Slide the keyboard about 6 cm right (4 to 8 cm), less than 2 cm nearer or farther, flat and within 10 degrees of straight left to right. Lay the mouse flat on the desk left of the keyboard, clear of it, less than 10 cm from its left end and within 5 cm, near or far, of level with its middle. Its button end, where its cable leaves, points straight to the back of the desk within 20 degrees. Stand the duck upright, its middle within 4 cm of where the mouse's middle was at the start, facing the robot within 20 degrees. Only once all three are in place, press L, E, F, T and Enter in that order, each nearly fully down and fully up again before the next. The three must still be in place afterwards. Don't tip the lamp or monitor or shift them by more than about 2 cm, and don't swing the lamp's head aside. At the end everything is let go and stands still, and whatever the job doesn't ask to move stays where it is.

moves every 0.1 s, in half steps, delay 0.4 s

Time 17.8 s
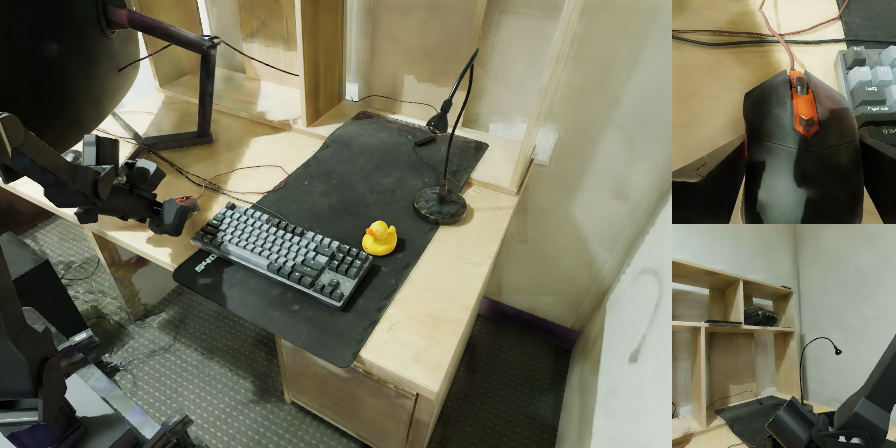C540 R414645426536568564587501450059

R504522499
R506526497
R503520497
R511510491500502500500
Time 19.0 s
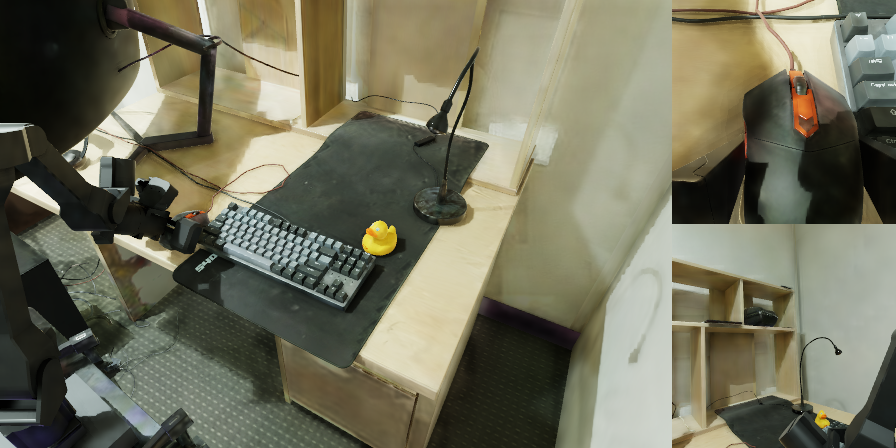C540 R419652424534567566587503451060

R535506478
R534506480
R531506480
R525506483
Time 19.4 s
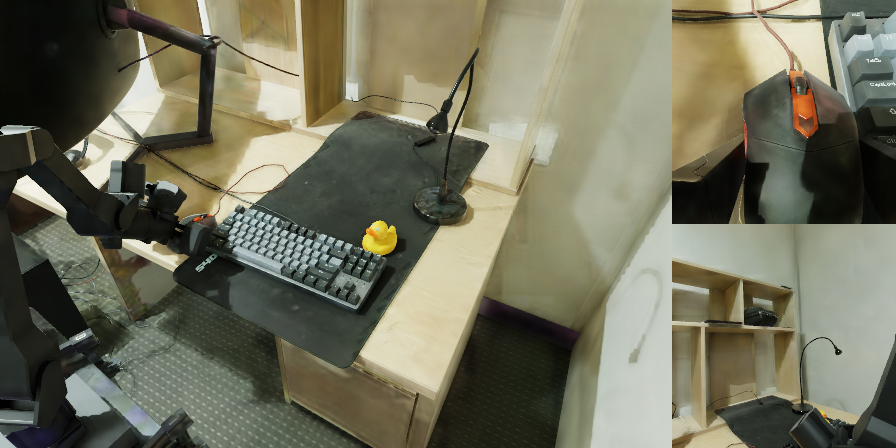C540 R424652421534567566587503451060

R522504486
R504504496
R490504504
R492504506
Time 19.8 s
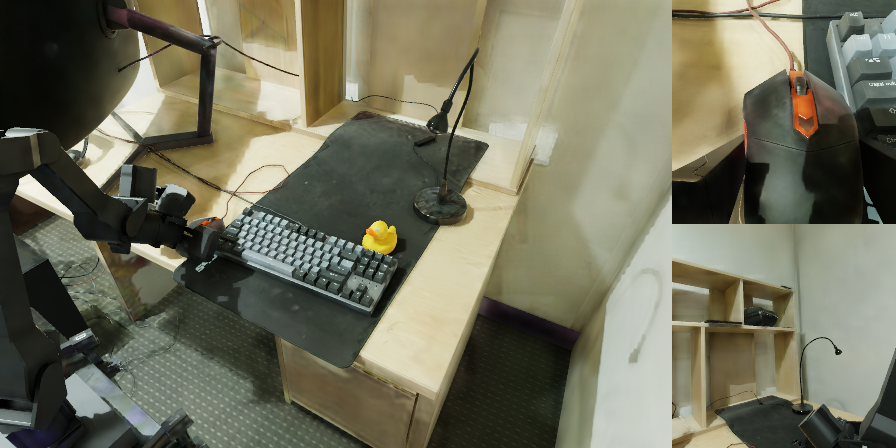C540 R428652418534567566587503452060

R489502514
R487502521
R490502516
R492500517
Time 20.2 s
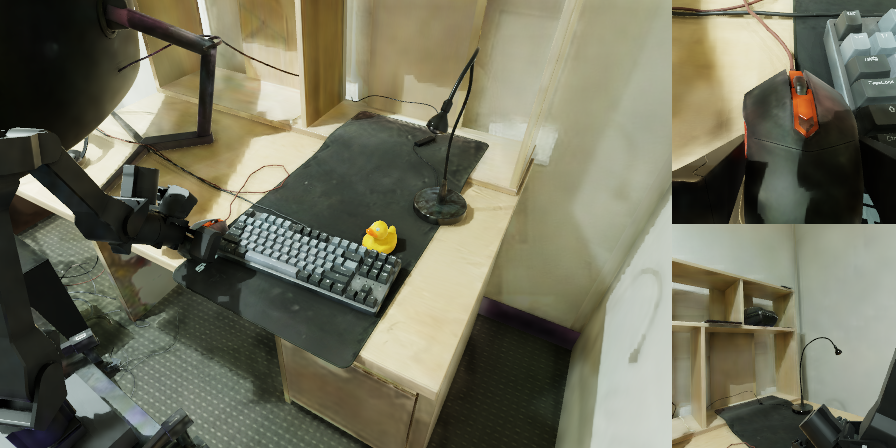C540 R429652418537567564586500449060

R493500521
R495500517
R495500517
R492500523
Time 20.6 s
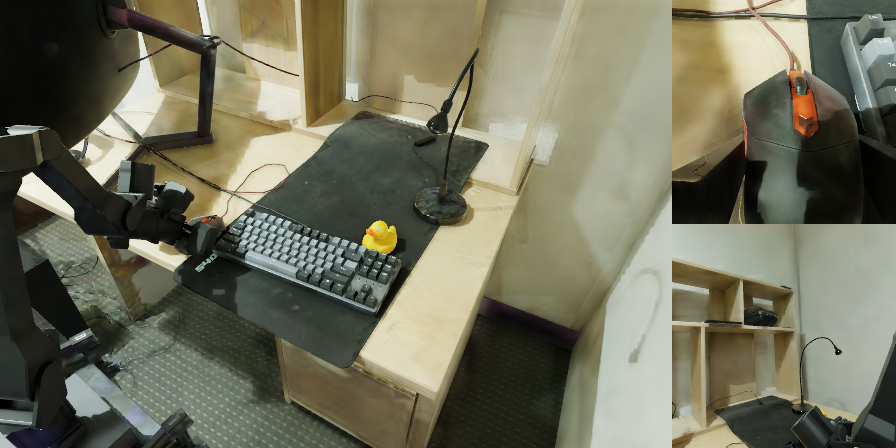C540 R427653422537568564587501450060

R493500518
R492500517
R493500521
R496500518
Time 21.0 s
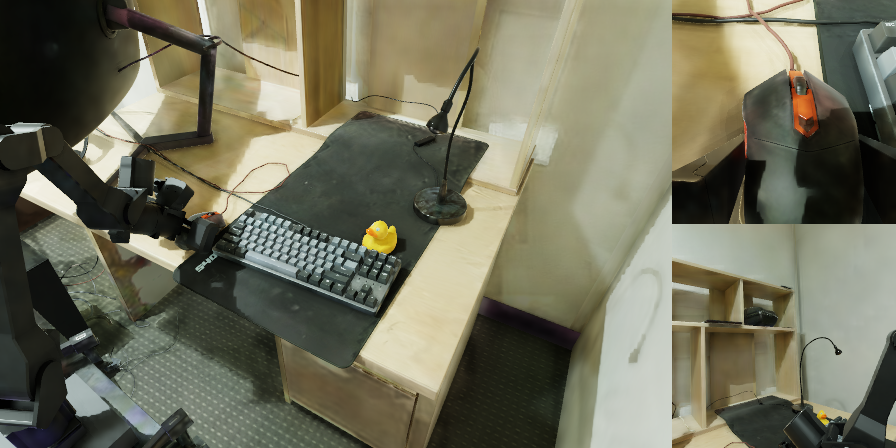C540 R425652426537568564587501450060

R496508510
R499514507
R497510506500500500527
R500504503500500500527
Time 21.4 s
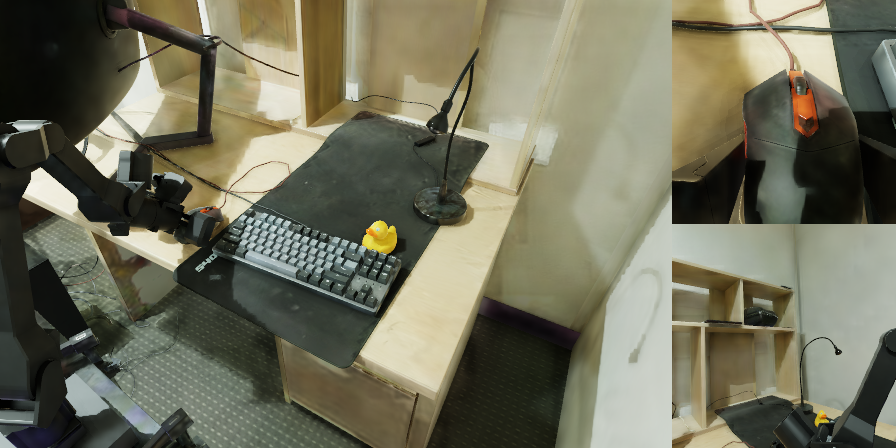C540 R423652430536568564587501450060

R500502500500500500518
hold
R500490500
R500480497
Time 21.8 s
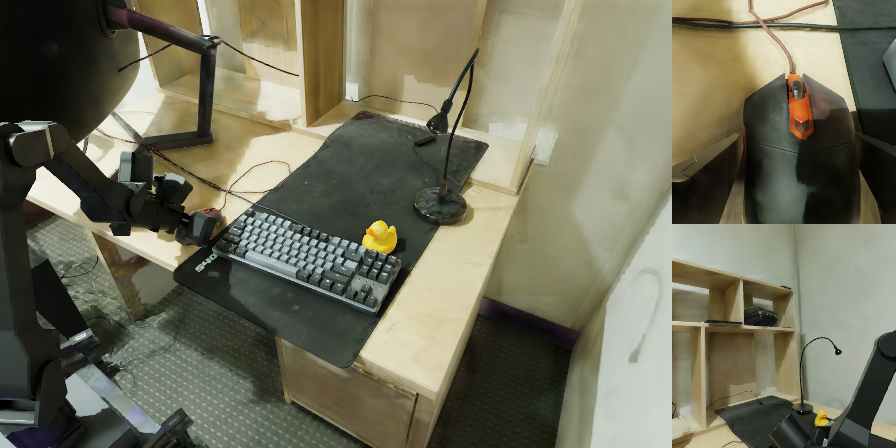C540 R423654431537567564587501450089

R501482499
R500480500
R500474500499498501500
R500480500
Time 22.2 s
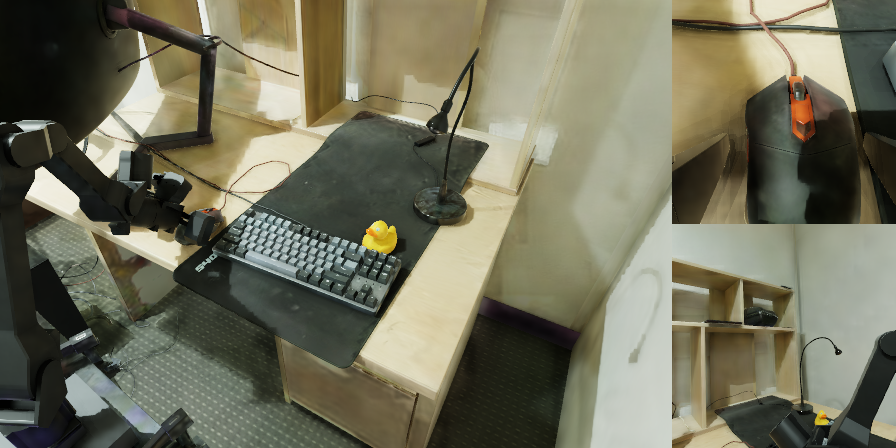C540 R423652431537568564587500450086

R501482499497498500500
R499478499497496500500
R500480500
R500480500499494501500
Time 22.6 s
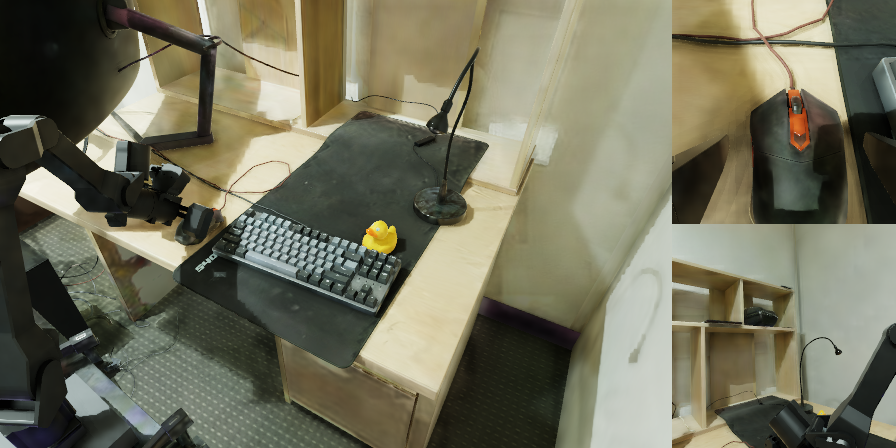C540 R423648431536568564587501450086

R500476500496494501500
R500482500
R497494500
hold
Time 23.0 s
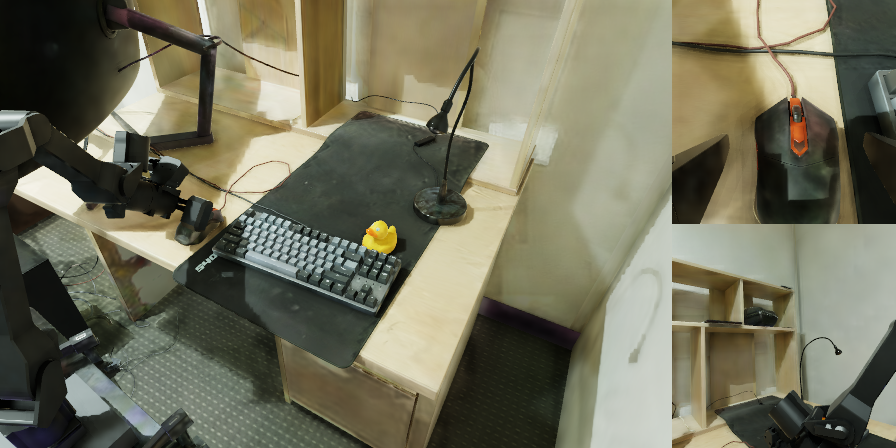C540 R423644430534569564588500452086

hold
hold
hold
R514500503
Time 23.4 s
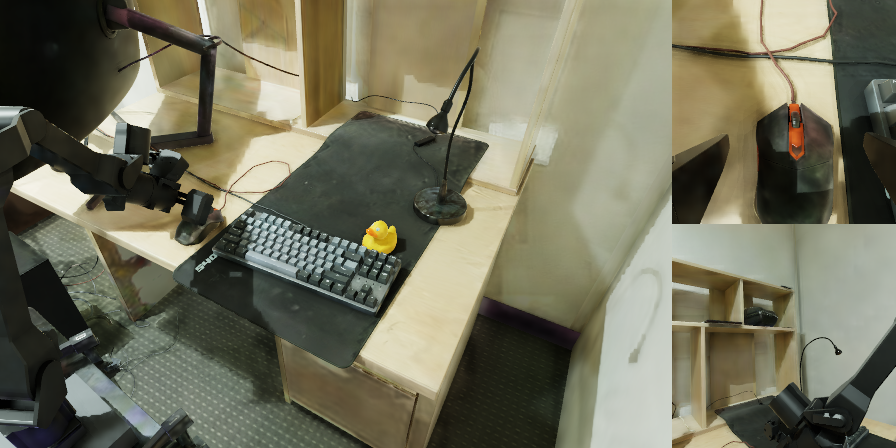C540 R423641431533570563589500454086

R552496507499508501500
R601492512499516501500
R646488508500524500500
R684484495499528499500
R708484477497532500500
R720484455499532501500
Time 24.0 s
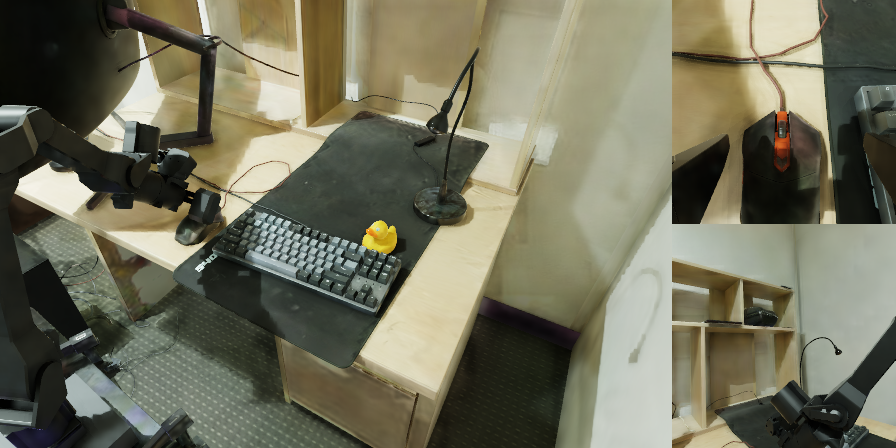C540 R433641432536571561586501449086

R716484434499532501500
R699486420500530500500
R669488416500526500500
R625490427500518500500
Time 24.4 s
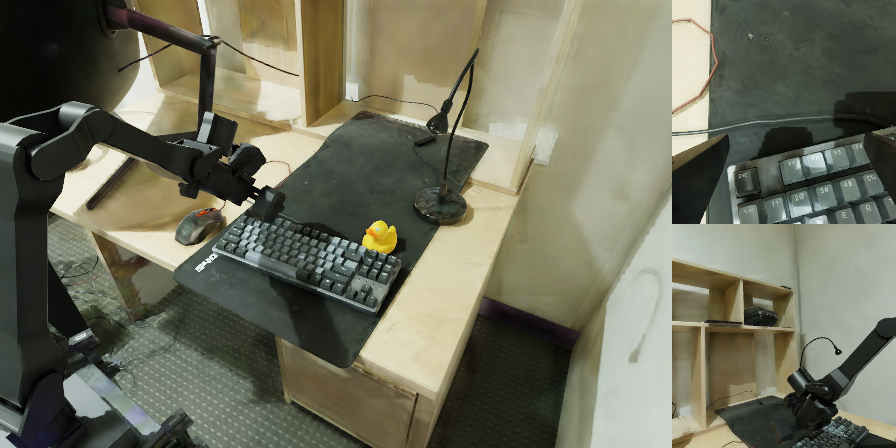C540 R473638428548572551573500432086

R574494453500510500500
R528498483
hold
hold
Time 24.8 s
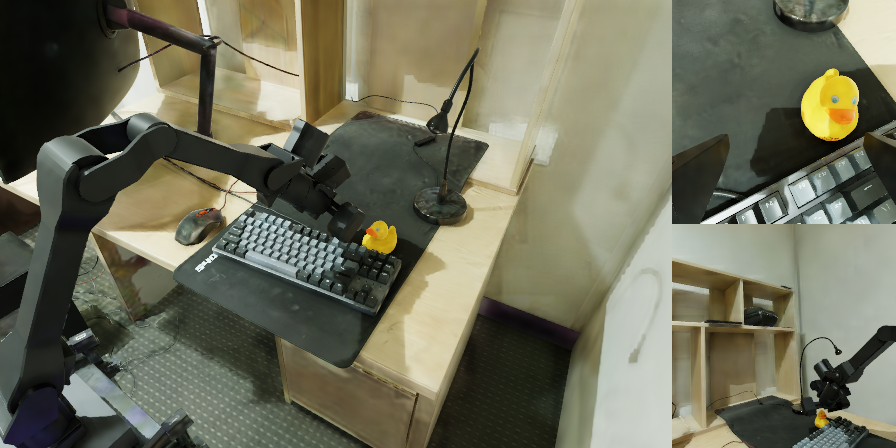C540 R507636411556572541559500419086

hold
hold
hold
R507506504500502500495
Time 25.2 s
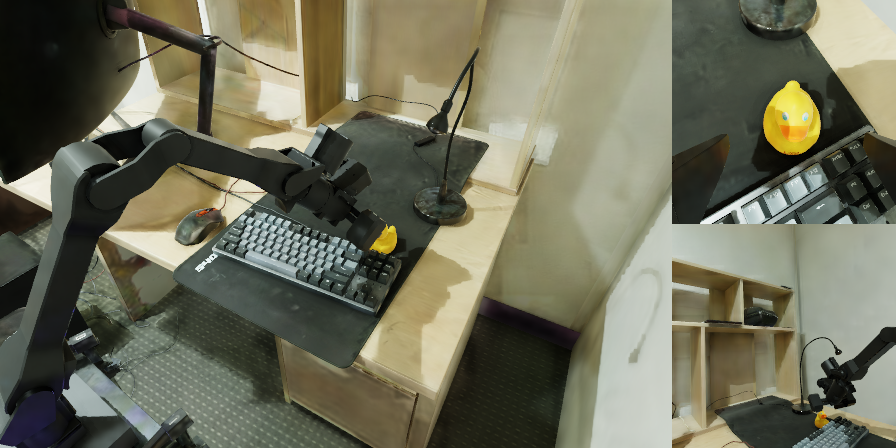C540 R511636409557572540558500418086

R514516511500502500495
R513516510
R513516510500502500495
R516516510500502500495
R514514508
R513516507500502500495
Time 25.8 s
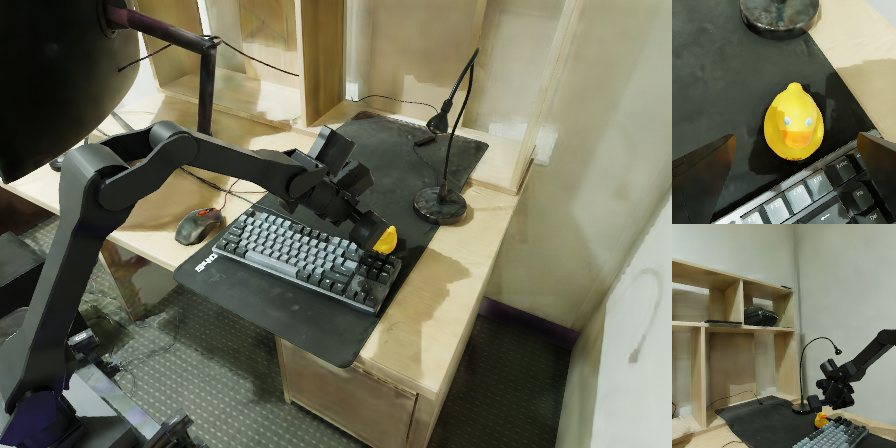C540 R512638411556572540558500418080

R516518510500502500495
R511514508
R511514508500502500495
R514516508500502500495
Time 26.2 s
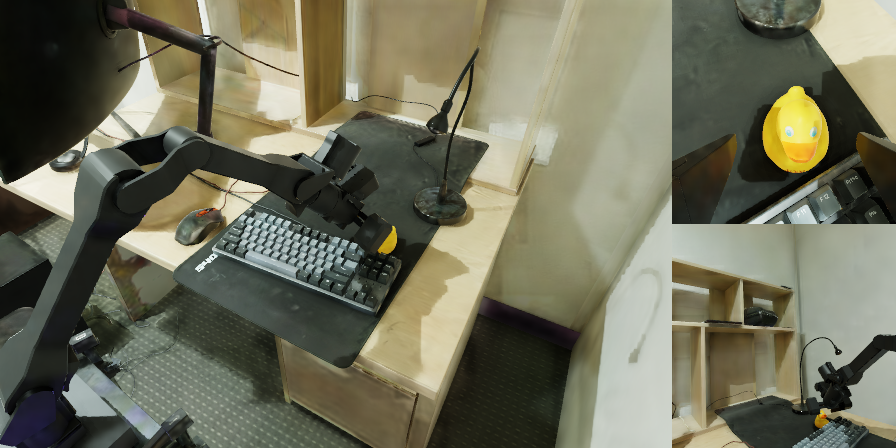C540 R515641413557572540557500418066

R510514507500500500496
R510512504500500500495
R510512507500500500495
R510514507500500500496
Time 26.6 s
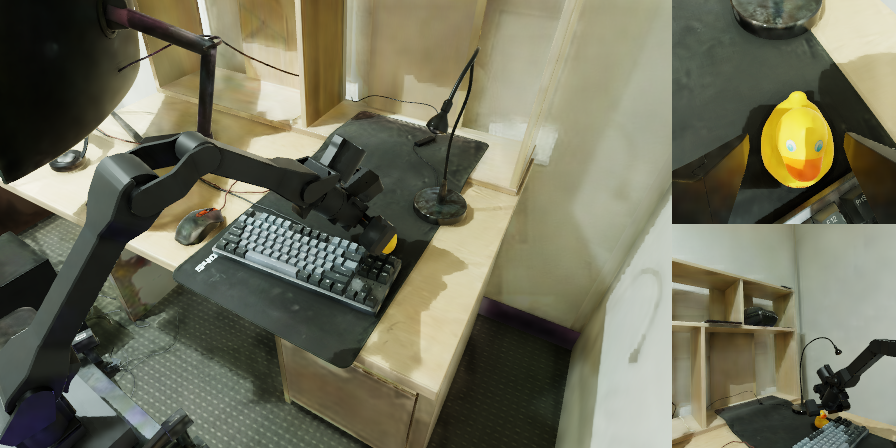C540 R517645415557572539556500417065

R507508504500500500495
R501502501500500500495
R500502500500500500495
R500502500500500500495
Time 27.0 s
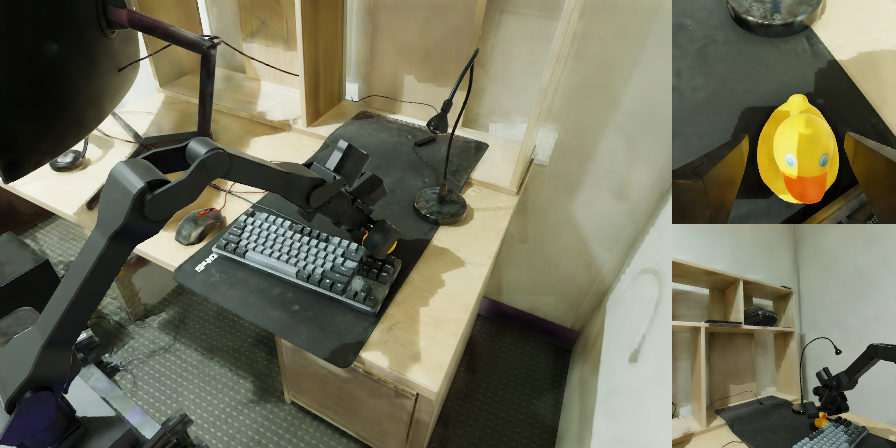C540 R519647416557572539556500417045

R500500500500500500495
R500500500500500500495
R499500499500500500495
R500500500500500500495
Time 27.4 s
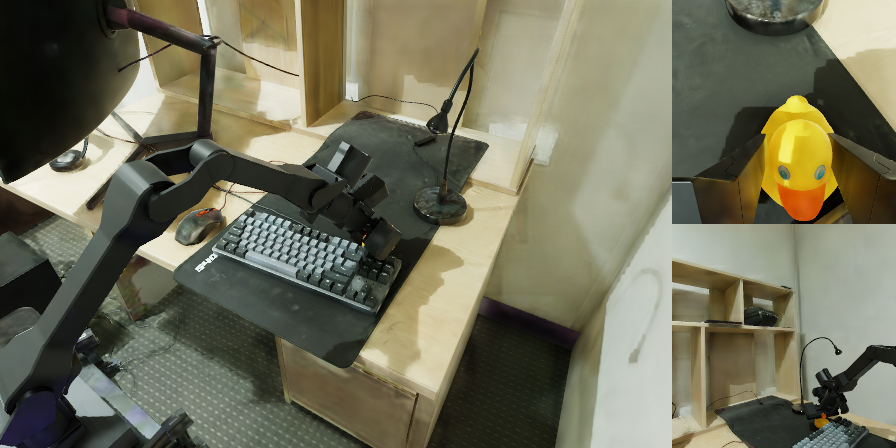C540 R520648416557572539556500417048

R500500500500500500495
R500500500500500500495
R500500500500500500495
R500500500500500500495
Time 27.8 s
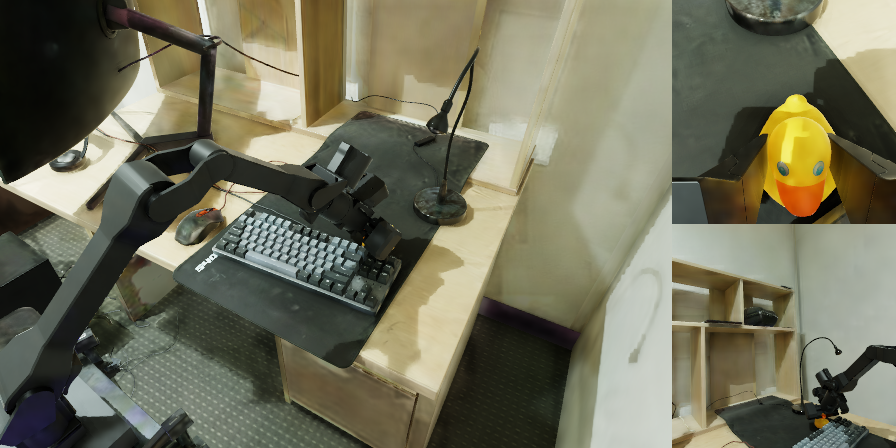C540 R519648416557572539556500417031

R500500500500500500495
R500500500500500500495
R500500500500500500495
R500490500500500500508
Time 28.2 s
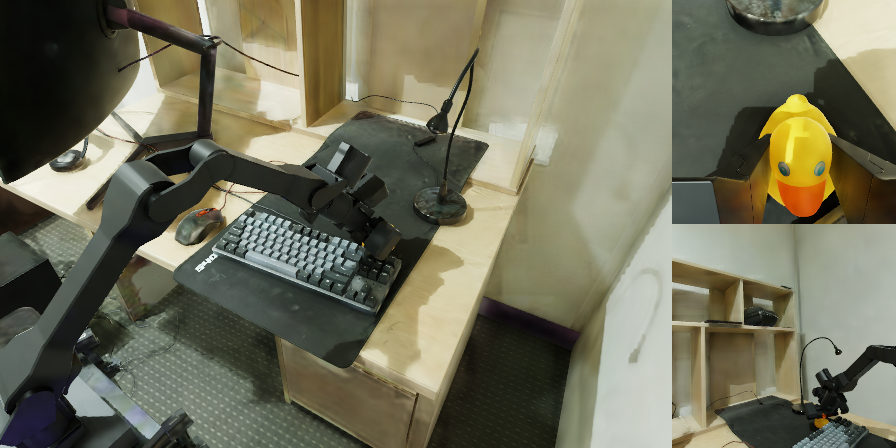C540 R519648416557572539556500417030

R499480499
R500474500
R500472500
R499474501
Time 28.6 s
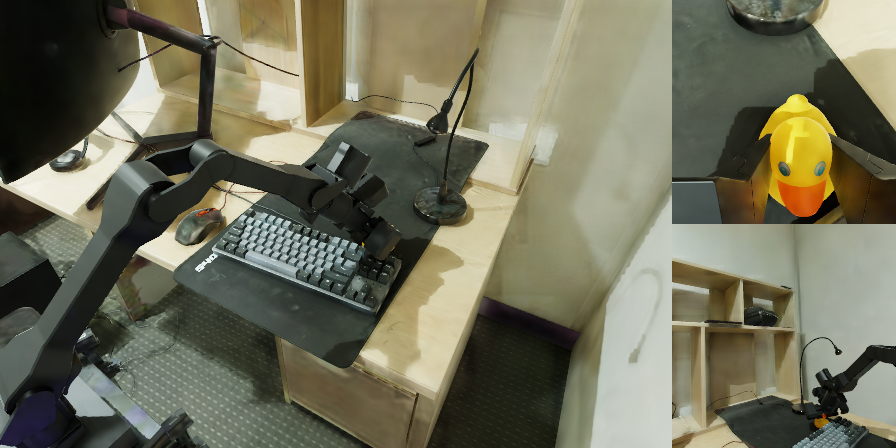C540 R519647416557572539556500417029

R500472500
R500484500
R500492500
hold
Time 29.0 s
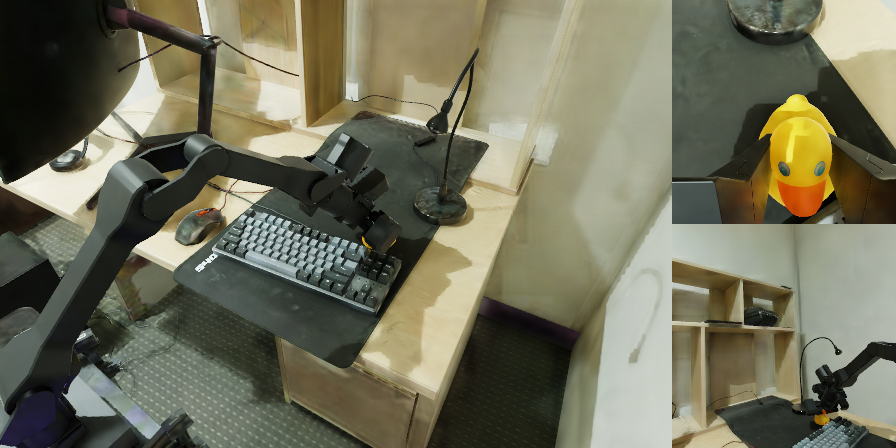C540 R519643416557572539556500417029

hold
hold
hold
hold
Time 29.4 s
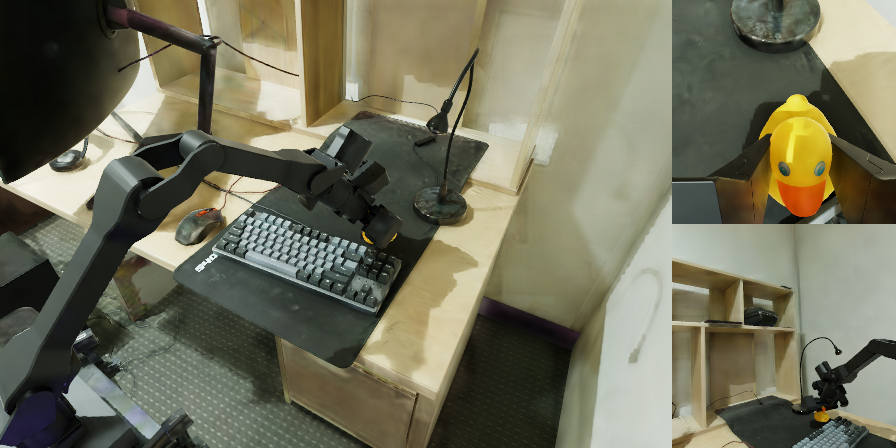C540 R519641416557572539556500417029

R510500498
R532502493499494499500
R561504481497488500500
R580510467496484501500
R590510457497482500500
R589510452499480499500
R577510450500482497500
R560508456500486497500
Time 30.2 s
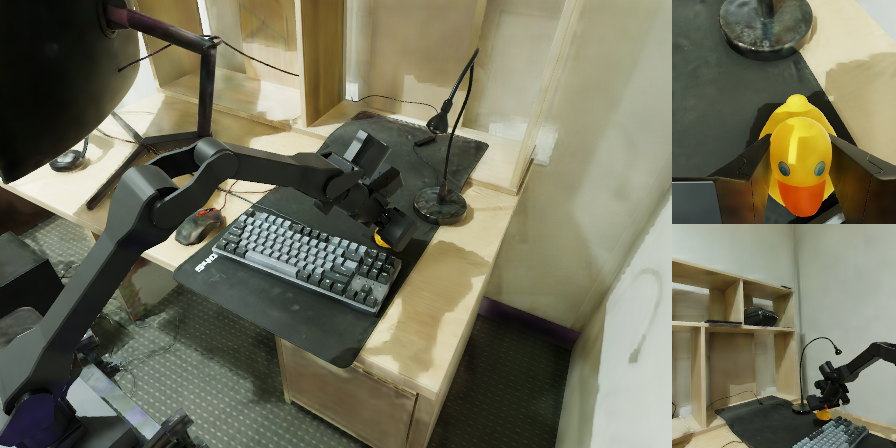C540 R530642412554573542561499421029

R538506470500492497500
R513502490
hold
hold
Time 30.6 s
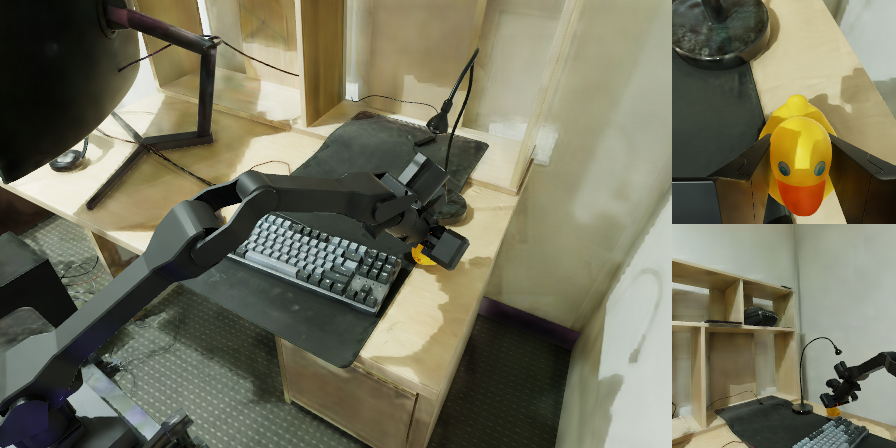C540 R546644402550573547570499429029

hold
hold
R499510501501496501505
R500520500500494500500
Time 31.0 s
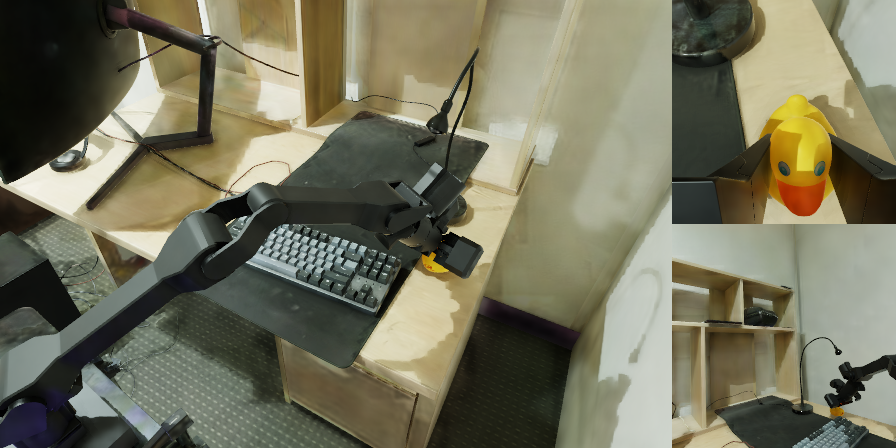C540 R547645401549573548571498430029

R501524501
R500522500
R500510500500500500540
R501504499500500500540
R500502500500500500532
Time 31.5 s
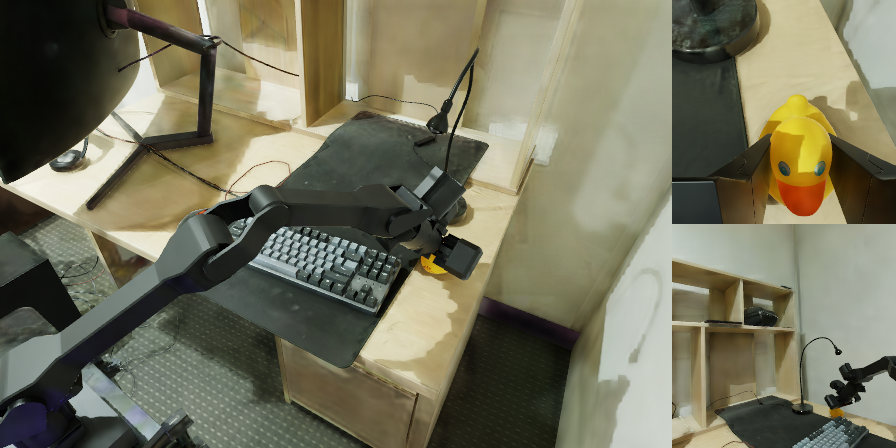C540 R547648401548572550573499432029

R501502499500500500511
R500504500
hold
R494494494500500500506
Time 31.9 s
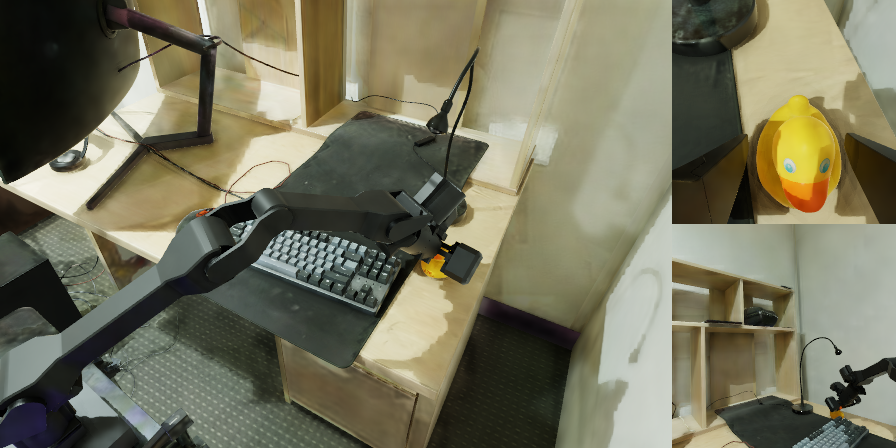C540 R547648401548572550573499432072

R490484487500500500506
R486482483500500500508
R483484483
R486490486500500500505
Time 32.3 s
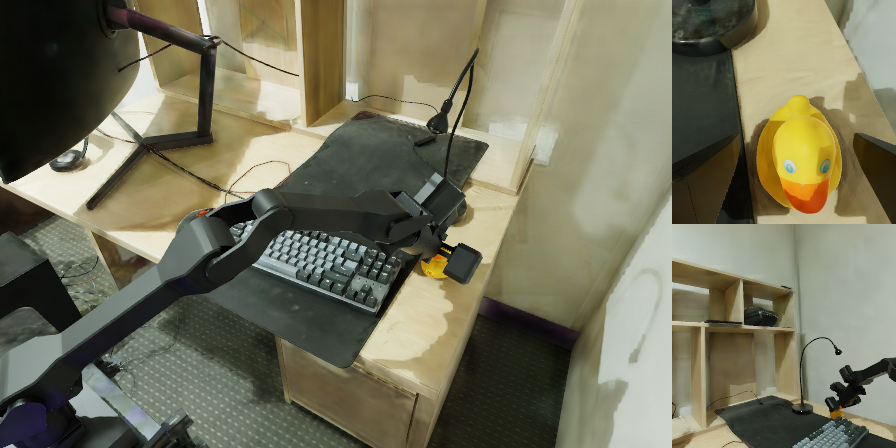C540 R547648400548572550573499432074

R489492486
R490494490
R491494492
R494496492
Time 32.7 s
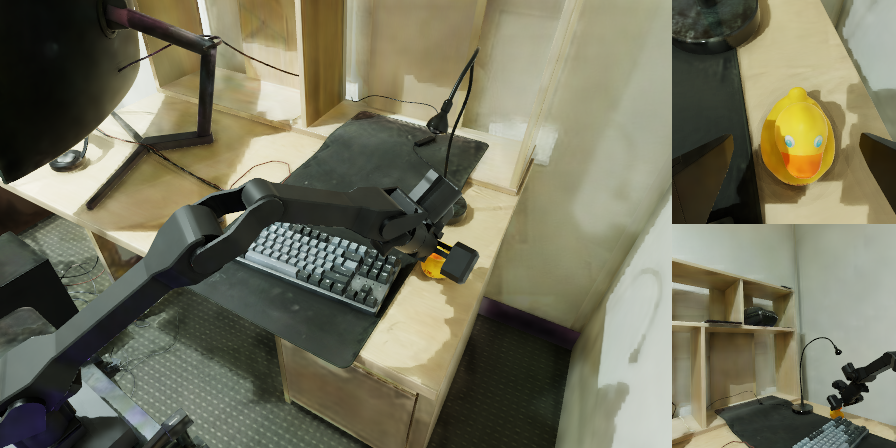C540 R544645398548572550573499432081

R493496493
R494496492
R494496494
R494498494501500499500
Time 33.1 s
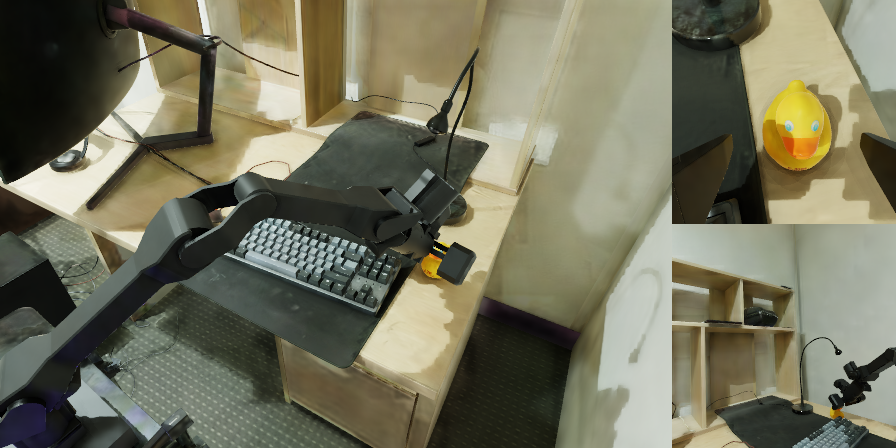C540 R542643396548572550573499432082

R494498494
R496498493501500499505
R494496492500500500505
R494494494
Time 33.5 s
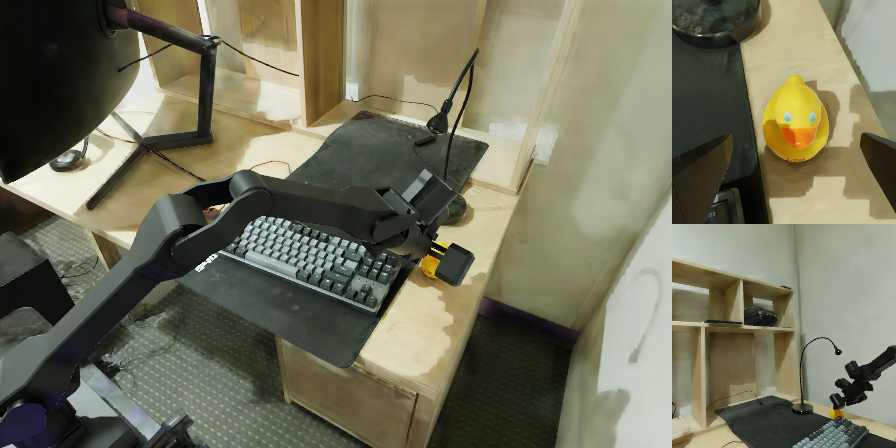C540 R541643395548572550573499432082

R494496494
R493496493
R493498493
R496496496
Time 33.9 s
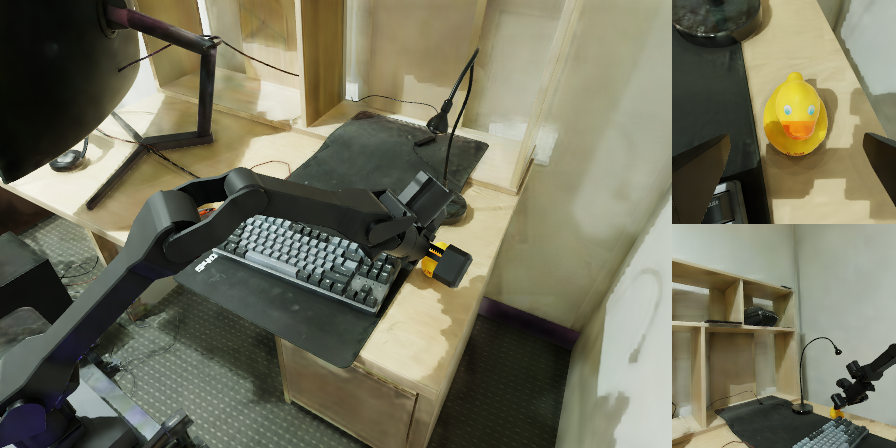C540 R540642393549571551573499432085

hold
hold
hold
hold
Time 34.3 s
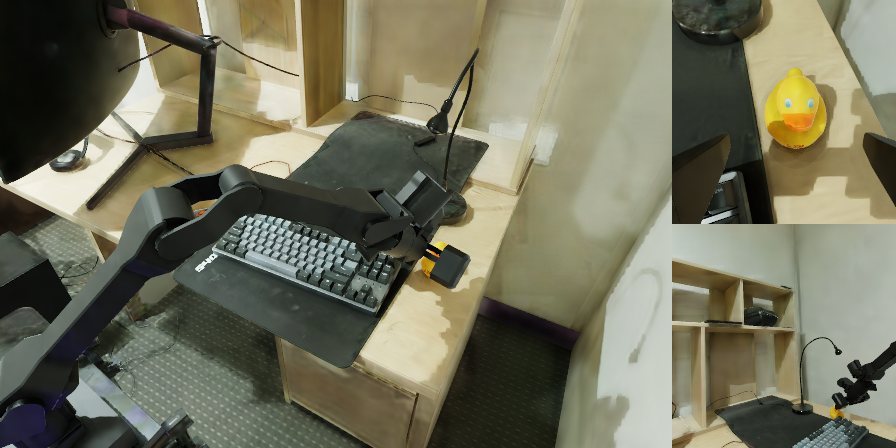C540 R539641392548571551573499432085

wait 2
R486502506497500503500
R449502517492498511500
R398506532483494523500
R355502537475490529500
R329500526466488531500
R323496509462488530500
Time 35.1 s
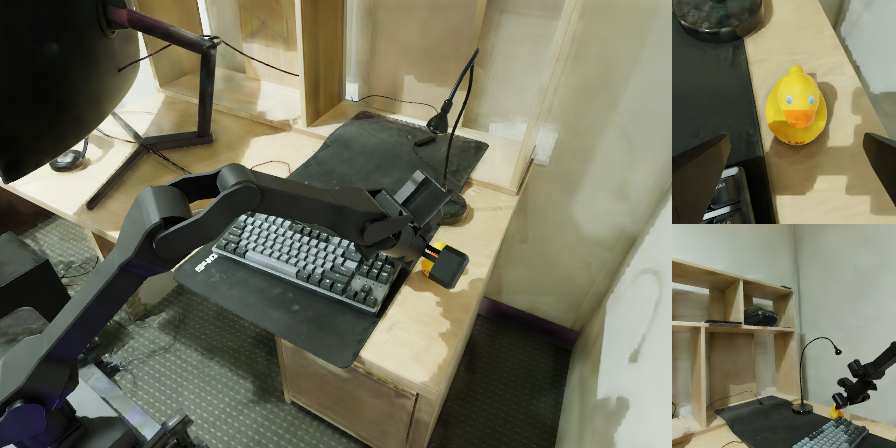C540 R535641393546574549573499432085

R337494492463490526500
R370492481470490519500
R419494482482494510500
R467496493492498503500
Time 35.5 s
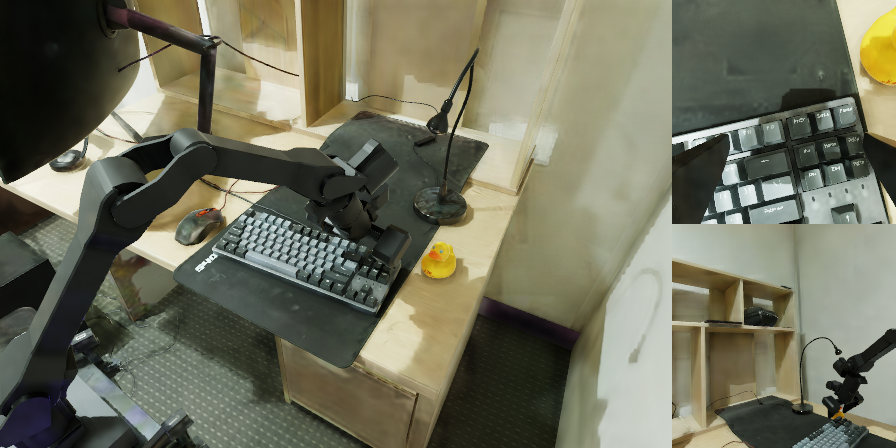C540 R503640399525590534579501439085

R493498499
hold
hold
hold
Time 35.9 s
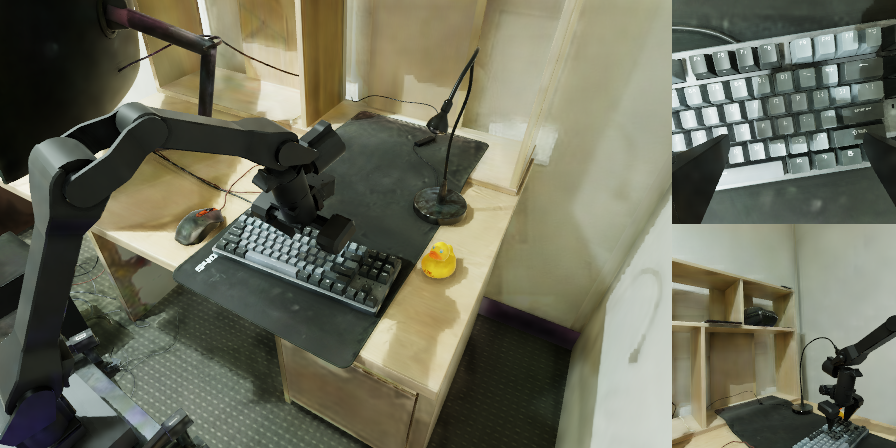C540 R485638396516596522582499442085

R500504503501500501460
R501508504501502501460
R501512504500502500460
R501516504500500500460
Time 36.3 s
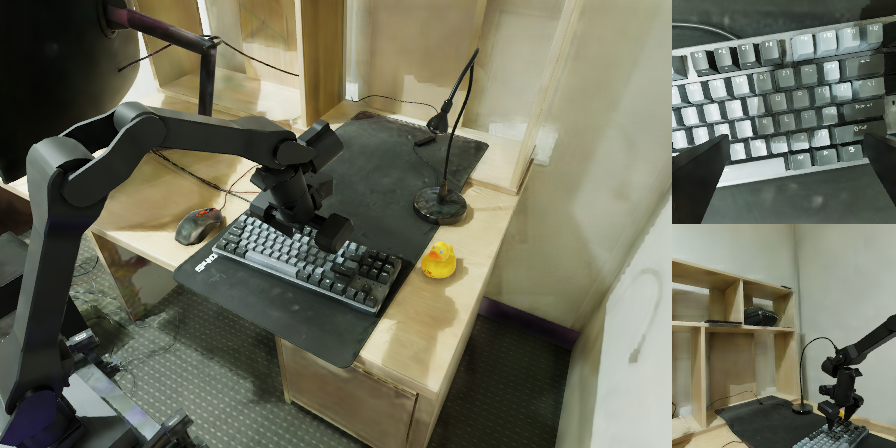C540 R485638396516596521582499442078

R500520506500500500472
R500522506500500500486
R500520506
R501516504
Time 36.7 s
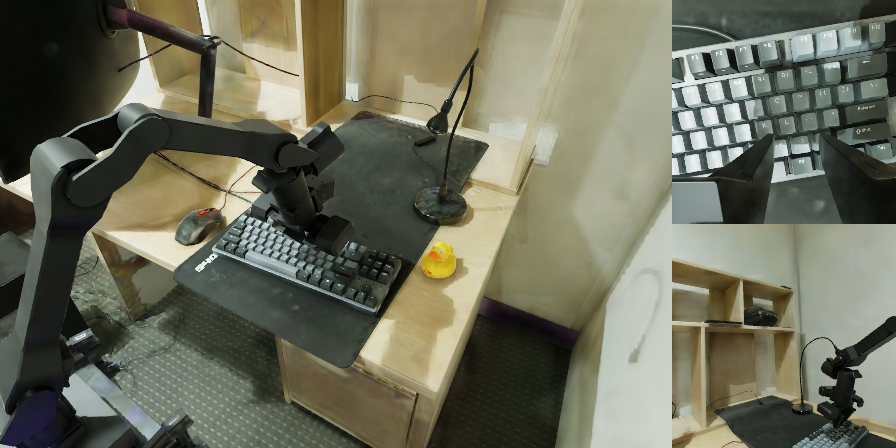C540 R485640396516596522581500442015

R501522501
R499526501
R499532501
R501528501
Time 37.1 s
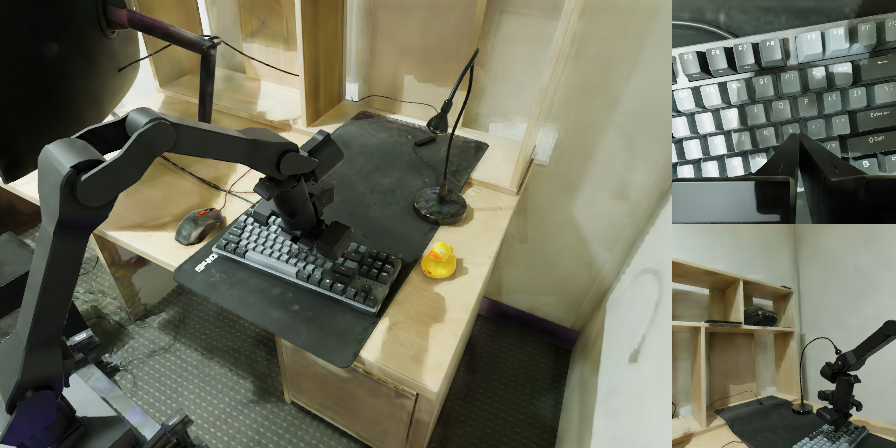C540 R485644397516596522581500442000

R500518500
R499508499
R499496499
R499484499
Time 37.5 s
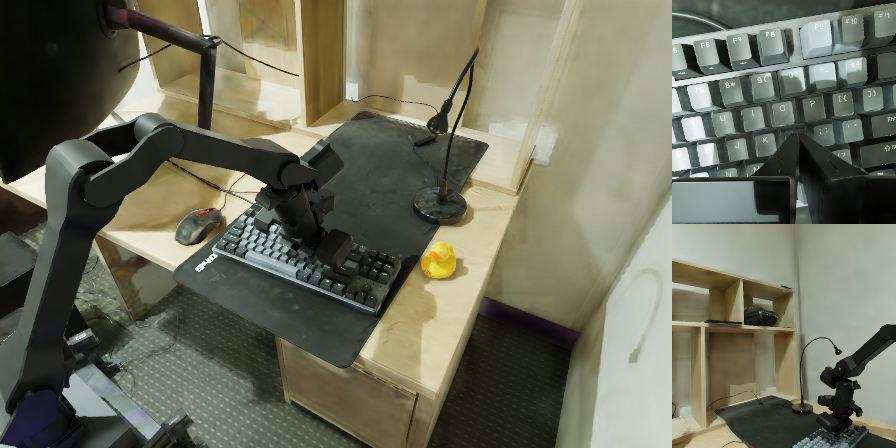C540 R485649398516596522581500442000

R499476499
R499470499
R490480507
R483492514
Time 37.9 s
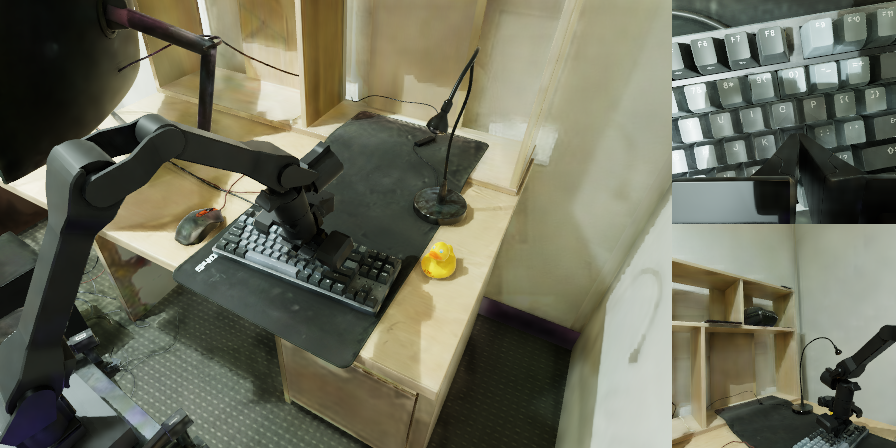C540 R485648398516596522581500442000

R476498519
R476498516
R476496516
R479496516
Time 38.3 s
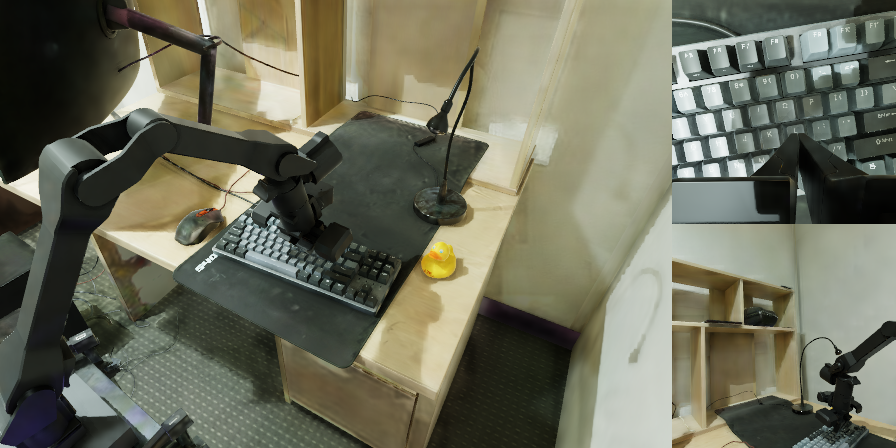C540 R483644399516596522581500442000

R479498516
R476500516
R475500517
R476500519
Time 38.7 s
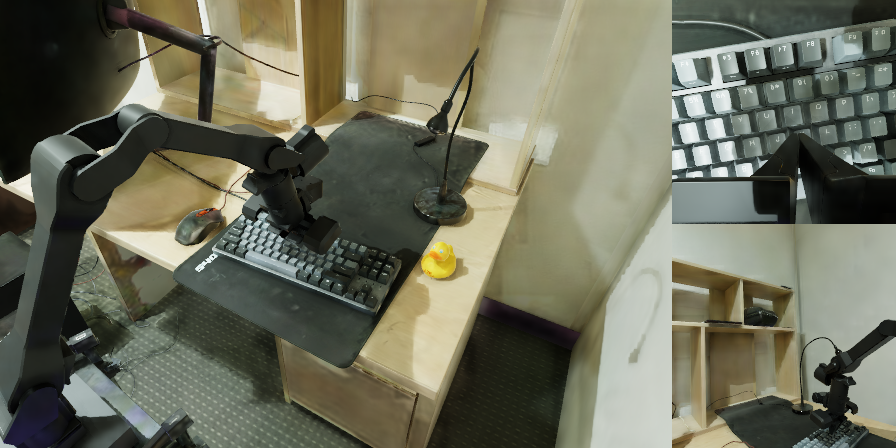C540 R479644402516596522581500442000

R475500517
R480500514
R479498516
R478500517
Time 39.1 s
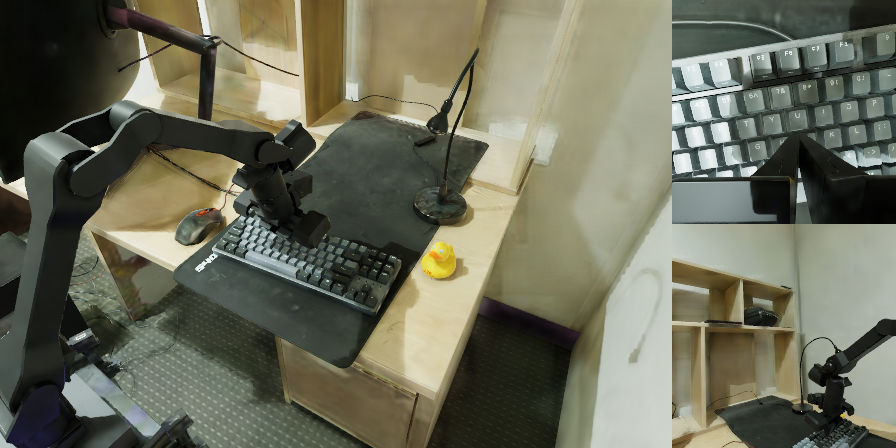C540 R474643406516596522581499442000

R476498519
R475498517
R476500516501500501500
R480498514
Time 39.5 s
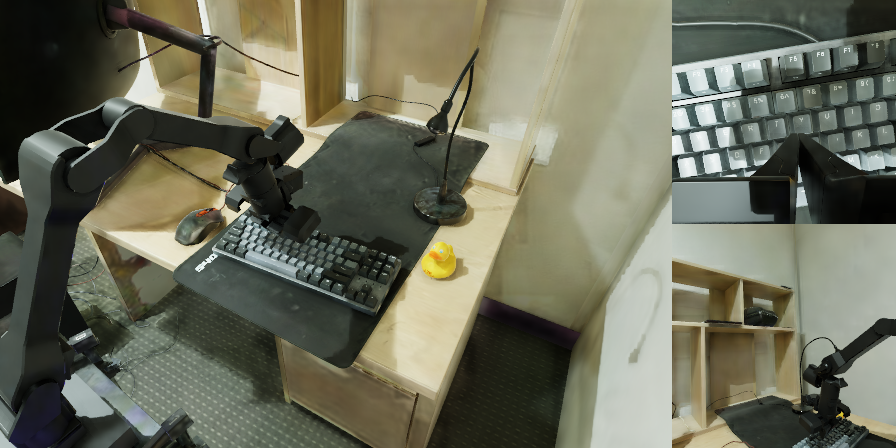C540 R469643409516596522581499442000

R480500514
R478500517
R479498519
R485502513
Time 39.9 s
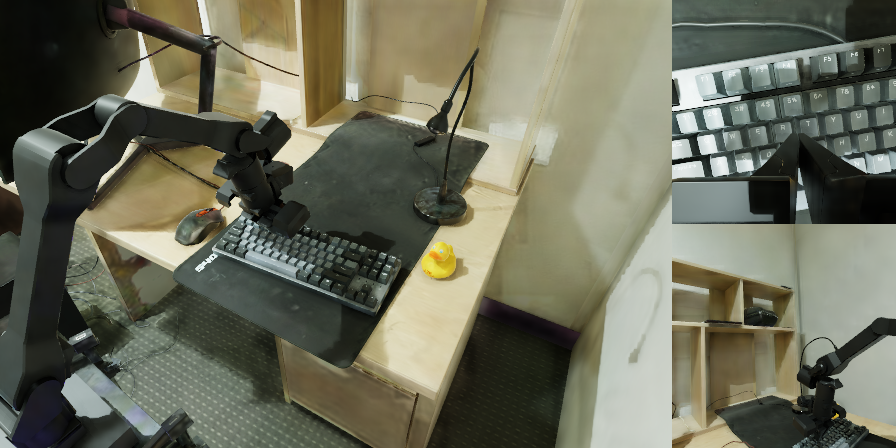C540 R465643412516596522581500442000

R492506506
R497516503
R499526501
R500532500
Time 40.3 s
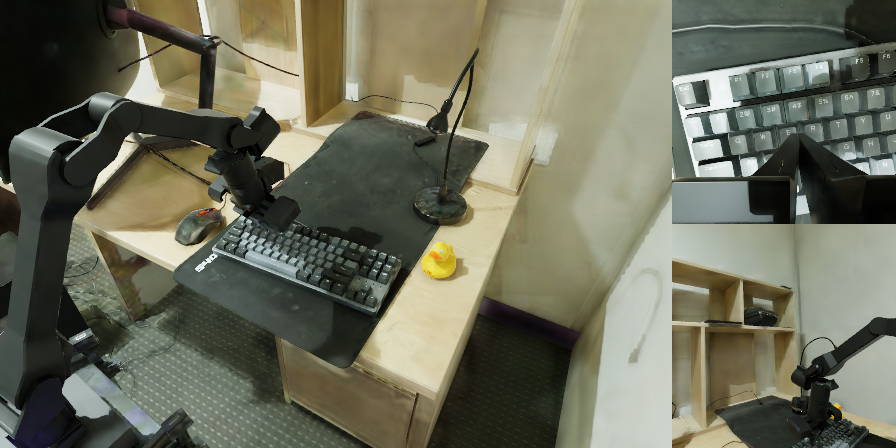C540 R461643415516596522582500442000

R500530500
R500518500
R500506500
R499494499
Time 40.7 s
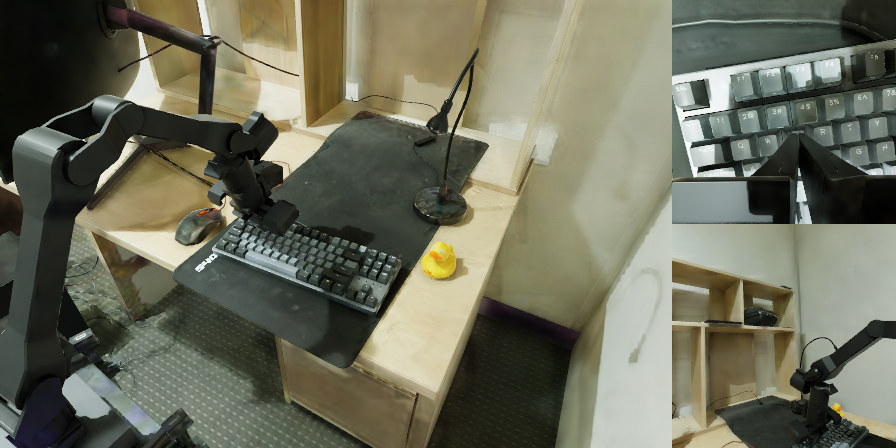C540 R461647416516596522581500442000

R499482499
R500474500
R501472499
R504482490
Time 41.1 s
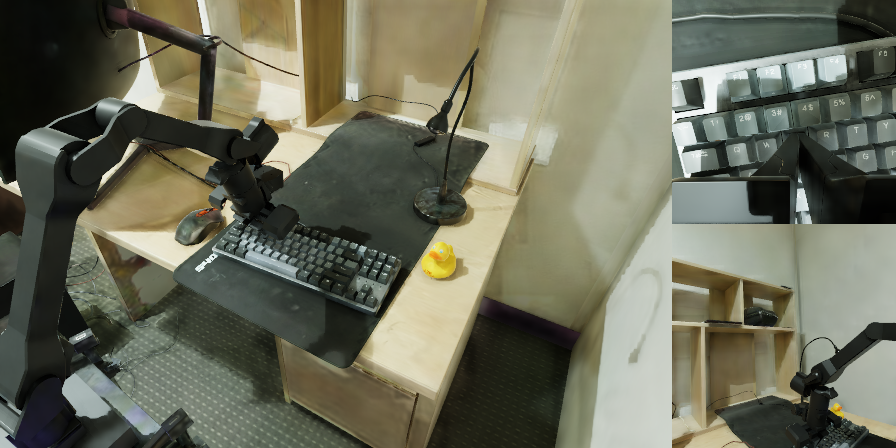C540 R461648416516596523581500442000

R510494479
R512500473
R510500476
R508502480
